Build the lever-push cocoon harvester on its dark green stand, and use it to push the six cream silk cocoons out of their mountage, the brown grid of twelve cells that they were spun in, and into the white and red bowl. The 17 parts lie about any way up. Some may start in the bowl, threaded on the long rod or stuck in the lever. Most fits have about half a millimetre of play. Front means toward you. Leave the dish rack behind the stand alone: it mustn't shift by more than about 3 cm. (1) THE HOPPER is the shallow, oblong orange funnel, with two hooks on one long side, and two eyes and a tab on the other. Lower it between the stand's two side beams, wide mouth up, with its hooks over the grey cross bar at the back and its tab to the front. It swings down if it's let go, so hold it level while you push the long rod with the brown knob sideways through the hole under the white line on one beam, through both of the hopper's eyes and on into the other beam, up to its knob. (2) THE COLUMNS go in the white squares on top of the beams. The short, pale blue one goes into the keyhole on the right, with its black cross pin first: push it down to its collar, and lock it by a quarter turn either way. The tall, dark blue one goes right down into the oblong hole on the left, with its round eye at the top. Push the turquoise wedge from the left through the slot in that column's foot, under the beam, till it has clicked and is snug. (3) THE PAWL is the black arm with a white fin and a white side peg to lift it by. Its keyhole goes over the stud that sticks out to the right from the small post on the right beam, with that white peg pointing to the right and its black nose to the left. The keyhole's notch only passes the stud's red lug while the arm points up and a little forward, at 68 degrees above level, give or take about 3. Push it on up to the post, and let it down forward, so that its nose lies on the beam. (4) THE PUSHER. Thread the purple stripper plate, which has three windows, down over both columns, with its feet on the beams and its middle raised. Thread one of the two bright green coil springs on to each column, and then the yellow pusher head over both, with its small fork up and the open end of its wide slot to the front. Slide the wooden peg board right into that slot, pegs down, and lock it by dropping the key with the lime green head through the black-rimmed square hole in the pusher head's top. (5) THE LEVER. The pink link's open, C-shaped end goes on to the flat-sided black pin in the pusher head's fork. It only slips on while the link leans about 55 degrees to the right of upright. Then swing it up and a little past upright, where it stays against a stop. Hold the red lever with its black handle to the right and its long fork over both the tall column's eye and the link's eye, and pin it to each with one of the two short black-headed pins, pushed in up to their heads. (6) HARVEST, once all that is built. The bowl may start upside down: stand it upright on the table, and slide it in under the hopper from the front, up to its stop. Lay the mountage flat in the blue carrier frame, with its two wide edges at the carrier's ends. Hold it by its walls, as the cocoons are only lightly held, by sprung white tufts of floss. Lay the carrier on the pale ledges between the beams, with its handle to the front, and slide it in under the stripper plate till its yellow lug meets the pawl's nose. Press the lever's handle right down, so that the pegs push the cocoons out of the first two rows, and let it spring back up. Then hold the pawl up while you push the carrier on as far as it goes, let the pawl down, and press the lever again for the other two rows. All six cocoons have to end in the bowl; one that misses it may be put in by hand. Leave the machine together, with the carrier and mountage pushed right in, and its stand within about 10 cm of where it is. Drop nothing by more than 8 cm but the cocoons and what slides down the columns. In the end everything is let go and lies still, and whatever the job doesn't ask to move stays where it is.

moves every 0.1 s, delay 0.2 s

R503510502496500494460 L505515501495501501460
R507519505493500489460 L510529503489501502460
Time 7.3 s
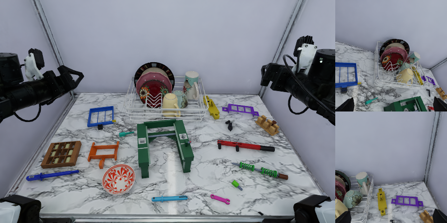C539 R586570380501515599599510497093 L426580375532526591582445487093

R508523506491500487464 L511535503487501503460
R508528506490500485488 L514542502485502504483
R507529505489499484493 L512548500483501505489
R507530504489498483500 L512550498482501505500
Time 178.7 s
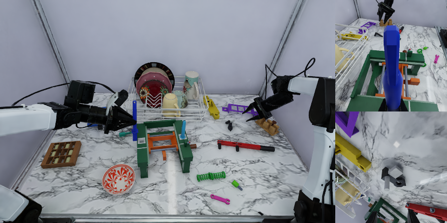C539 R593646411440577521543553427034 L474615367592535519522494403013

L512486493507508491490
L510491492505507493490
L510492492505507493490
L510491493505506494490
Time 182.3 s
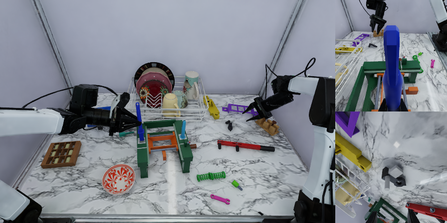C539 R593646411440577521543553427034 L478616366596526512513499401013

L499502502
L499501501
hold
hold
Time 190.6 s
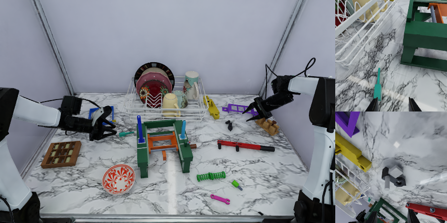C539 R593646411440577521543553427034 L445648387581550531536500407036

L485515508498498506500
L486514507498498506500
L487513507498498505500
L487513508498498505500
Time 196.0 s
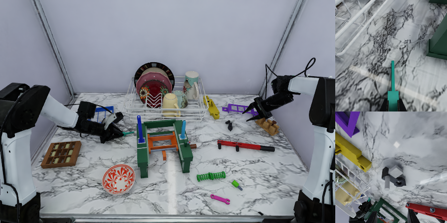C539 R593646411440577521543553427034 L449665397575558532539499408011

L500493499
L500486499
L499472495
L499458492
L499455480503502499490
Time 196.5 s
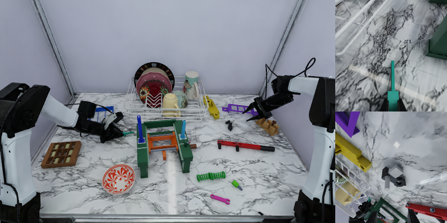C539 R593646411440577521543553427034 L449665396575559531539498408011

L498460469504503498490
L498474458502505498490
L498488447499506498490
L499490445499507498490
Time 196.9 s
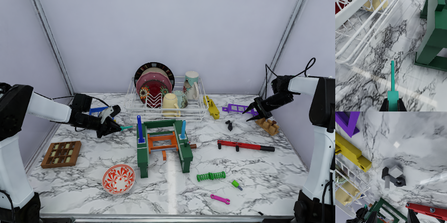C539 R593646411440577521543553427034 L449652392575558532539500408011

L501487446500508497490
L502482447502510495490
L504481447502511494490
L504486454501511495490
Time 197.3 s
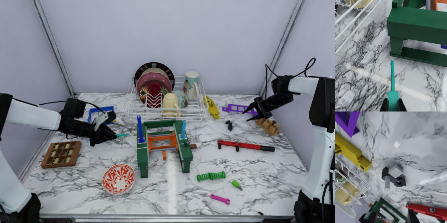C539 R593646411440577521543553427034 L447649379575559529537499407011

L507492456501513493490
L511497459501516492490
L512508468501516492490
L513513480501515492490
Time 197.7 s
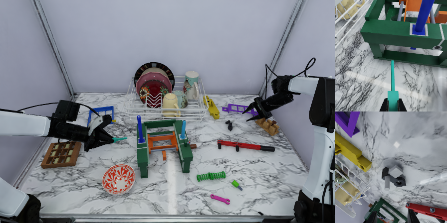C539 R593646411440577521543553427034 L448644368579556525530500405011

L513515491502512493490
L513516495502509494490
L511507497504507494490
L512500498505505494490
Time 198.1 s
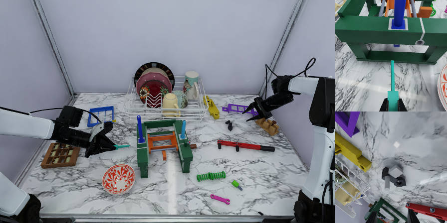C539 R593646411440577521543553427034 L451650364583554515520496402012

L512498498504504494490
L513500496502504495490
L510501495501503495490
L509501495500502496490
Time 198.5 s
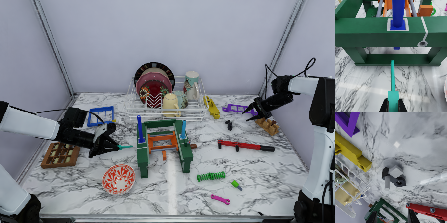C539 R593646411440577521543553427034 L454650365585551515517501401012

L509500495500502496490
L509501494499502497490
L507502494499502497490
L503502495
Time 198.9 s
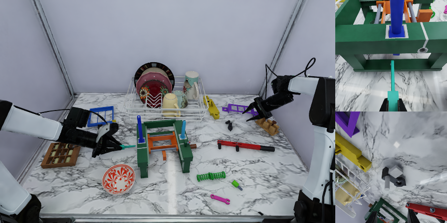C539 R593646411440577521543553427034 L456650365585550514516501401012

L501502496
L501501496
L501501495
L501502495
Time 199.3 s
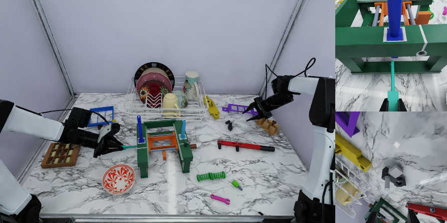C539 R593646411440577521543553427034 L457650365586550514515501401012

L500502495
L500502495
L501500496
L500499498
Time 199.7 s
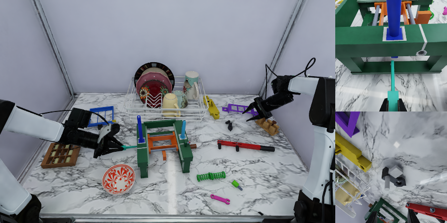C539 R593646411440577521543553427034 L457651365586549514515501401012

hold
hold
hold
hold
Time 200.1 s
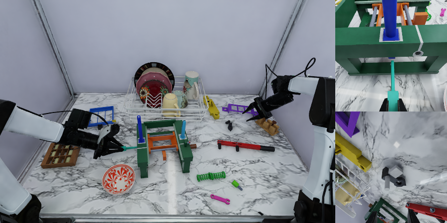C539 R593646411440577521543553427034 L458650364587548512514500401012

hold
L502500500
L504500500499499501490
L506500501
L507499502498499501490
L507500503
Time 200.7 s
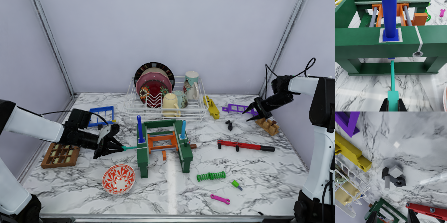C539 R593646411440577521543553427034 L458650364587548512514500401012

L507500505
L505499507
L504498508
L502498509
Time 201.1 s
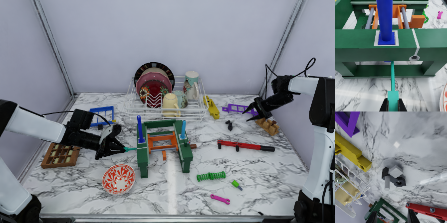C539 R593646411440577521543553427034 L460651362587548510513497401012

L502497509
L502498509
L502498509
L501498509
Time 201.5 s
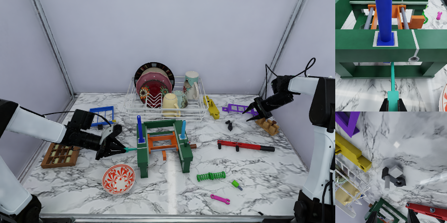C539 R593646411440577521543553427034 L460651362587548510513496401012

L501497509
L500498507
L500499504
hold
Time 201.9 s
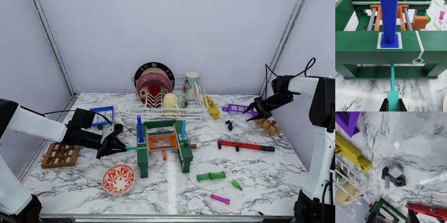C539 R593646411440577521543553427034 L461650364587549511514497401012

hold
hold
hold
L499500499499500498490
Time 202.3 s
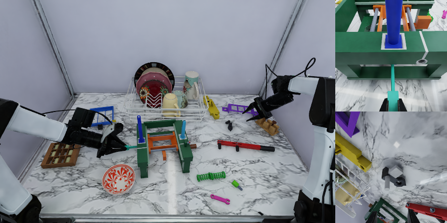C539 R593646411440577521543553427034 L461650365586549512515498401012

L497500500499500497490
L499500499499501497490
L502499497499502497490
L502498497499502497490
L502498497499501497490
L501498498499501497490
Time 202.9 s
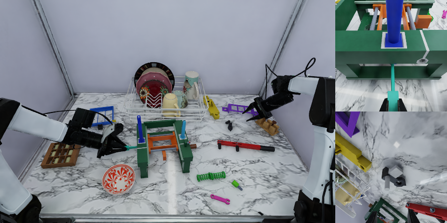C539 R593646411440577521543553427034 L461651365586549512515498401011

L501498498499501497490
L501498498500501497490
L501498498500501497490
L501497498500501497490
L501498498500501497490
L499497499
L496497500
L499497499
L502498497
L502497497
L502497498
L501497499
L501497499
L501497499
L501497498
L501497499
L501497498
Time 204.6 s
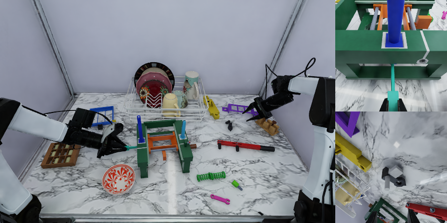C539 R593646411440577521543553427034 L461651365587549512515496401012

L499497499
L496497500
L499498499
L500500498
L500501498
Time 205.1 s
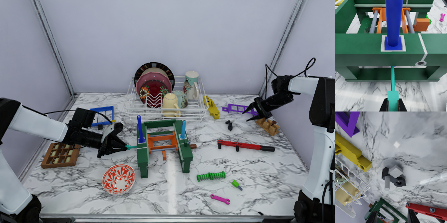C539 R593646411440577521543553427034 L461650365588547511514497401012

L500501498
L499501498
L499501498
L499501498
L499501498
L499501498
L499501498
L499501498
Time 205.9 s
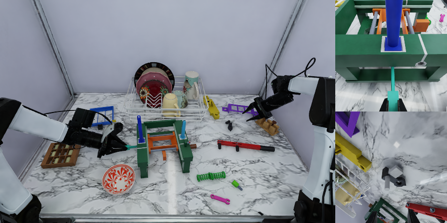C539 R593646411440577521543553427034 L461650365588546511514497401012

L499501498
L499501498
L499501498
L499501498
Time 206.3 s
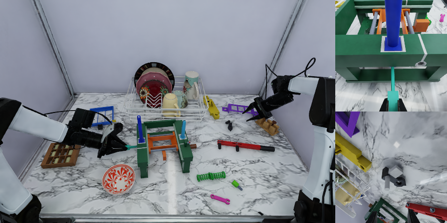C539 R593646411440577521543553427034 L461650364588546511514497401011

L499501498
L499501498
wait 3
L500500499
L501500499
L502500500499501499490
hold
L503500501
L506499501
L508499502
L509499502
L511499503
L512499503
L513499503
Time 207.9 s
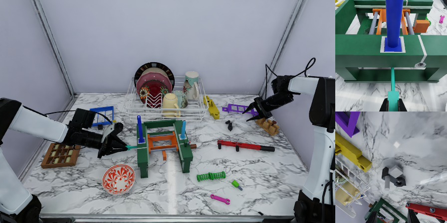C539 R593646411440577521543553427034 L462650364588546511515495401012

L514498504502502499490
L515498504502502498490
L516498504502502498490
L516498504502503498490
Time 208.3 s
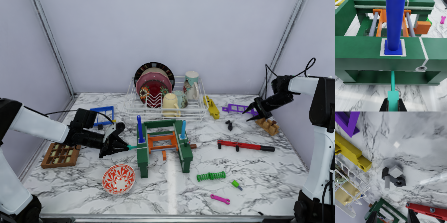C539 R593646411440577521543553427034 L463650365588546512516495401011

L516497504502503498490
L516497504502503498490
L517497504502503498490
L515497504502503498490
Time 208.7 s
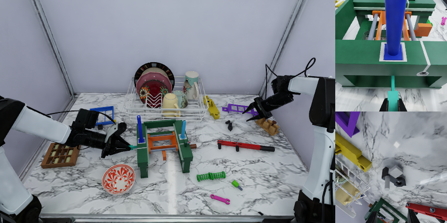C539 R593646411440577521543553427034 L465650365588546512516495401012

L513497503502503498490
L511497503502503499490
L510497503502502499490
L510497503501503499490
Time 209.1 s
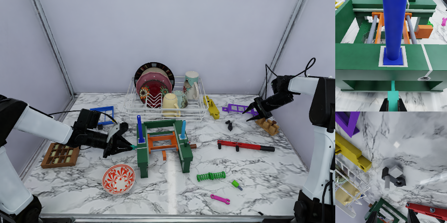C539 R593646411440577521543553427034 L466650365588546512515496401012

L510497503501503499490
L509497503501502498490
L507497502
L507497502
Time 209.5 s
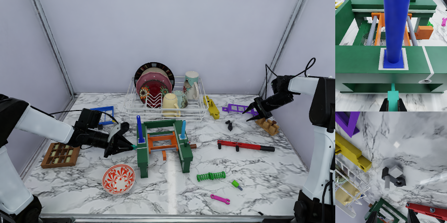C539 R593646411440577521543553427034 L467650365588546511515496401012

L507497502502502499514
L507497502502502499514
L507497502502502499512
L502497505
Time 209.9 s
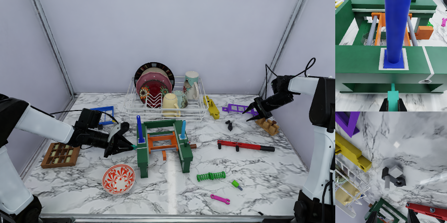C539 R593646411440577521543553427034 L468650365588546510514495401018

L499498507
L498498506
L498499504
L498500502
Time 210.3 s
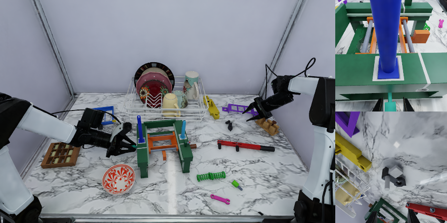C539 R593646411440577521543553427034 L470649365589545509512496401024

R489508504500499499500 L498501501
R481514507500498499500 L498501501
R479516507 L498501501
R478522507 L498501501
R482528505498499499500
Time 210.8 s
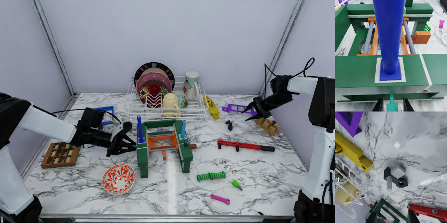C539 R591646412440577522543554428034 L470649365589545509512497401024

R486531505
R488530503
R489526503
R490523503
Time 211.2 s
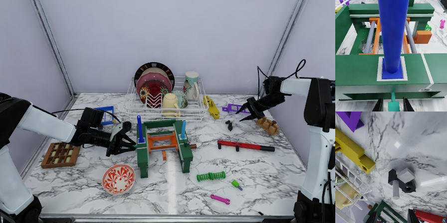C539 R586649413440577521545555429034 L469649365589545510512497401024

R491522502
R491523501
R491524500
R491523500
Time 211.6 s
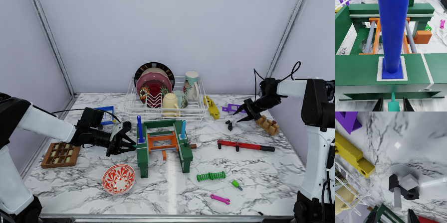C539 R584652415440577522544555429034 L469649365589545510512497401024

R492520500
R494518499
R496517498
R496516498
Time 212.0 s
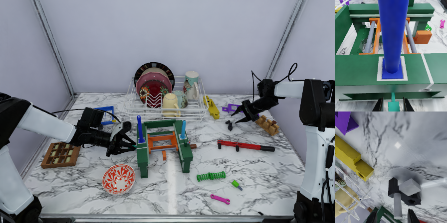C539 R583654415440577522544555429034 L469649365589545510512497401024

R496516497497499499500
R496516497497499499500
R497515497
R497510498
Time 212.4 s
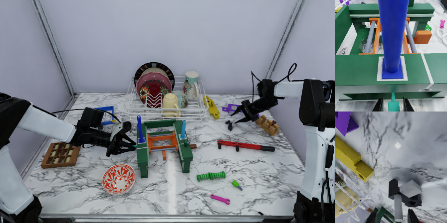C539 R582655415440577521545554429034 L469649365589545510512497401024

R499503500
hold
R500498501
R500498501
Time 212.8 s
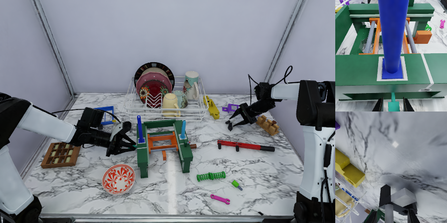C539 R582658415440578519545552428034 L469649365589545510512497401024

R501498500
R500498500
hold
hold
R500498500
hold
R500498500
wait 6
R500498500501500500466
R500498500501500500466
R500498500501500500481
R500498500500500500492
